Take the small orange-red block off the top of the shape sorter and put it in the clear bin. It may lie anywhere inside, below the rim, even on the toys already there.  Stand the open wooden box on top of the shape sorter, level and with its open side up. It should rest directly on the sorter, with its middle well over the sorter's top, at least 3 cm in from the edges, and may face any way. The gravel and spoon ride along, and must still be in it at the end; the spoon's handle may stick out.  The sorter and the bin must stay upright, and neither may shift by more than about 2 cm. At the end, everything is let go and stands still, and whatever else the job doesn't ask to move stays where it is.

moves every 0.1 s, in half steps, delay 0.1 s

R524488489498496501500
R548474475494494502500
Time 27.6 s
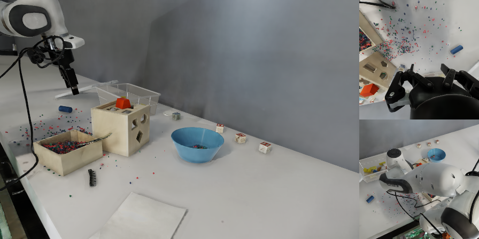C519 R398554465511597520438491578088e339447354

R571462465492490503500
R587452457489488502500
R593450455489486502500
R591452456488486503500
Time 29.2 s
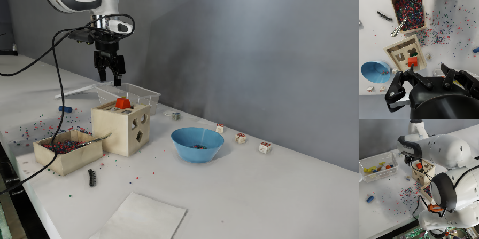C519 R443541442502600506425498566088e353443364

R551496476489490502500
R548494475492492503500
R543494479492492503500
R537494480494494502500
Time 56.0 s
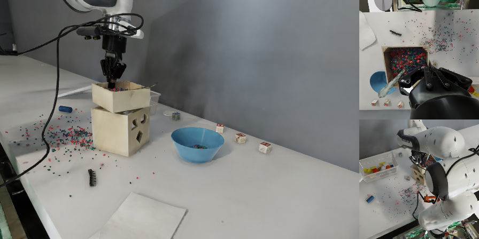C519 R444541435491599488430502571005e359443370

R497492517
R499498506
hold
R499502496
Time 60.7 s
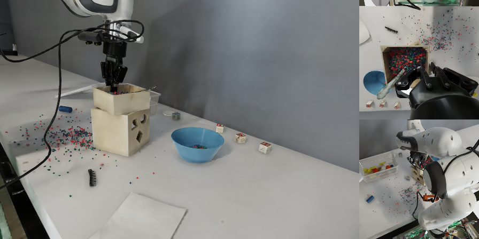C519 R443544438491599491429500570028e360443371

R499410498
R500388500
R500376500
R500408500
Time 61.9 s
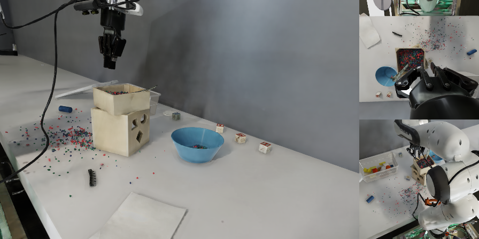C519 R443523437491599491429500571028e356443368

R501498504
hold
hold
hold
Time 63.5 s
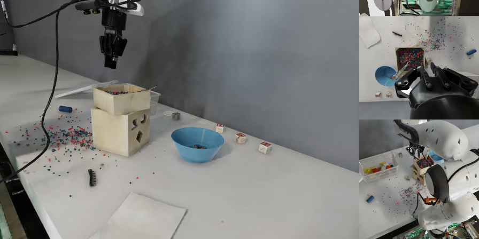C519 R443523438490599490429500570028e357443369

done
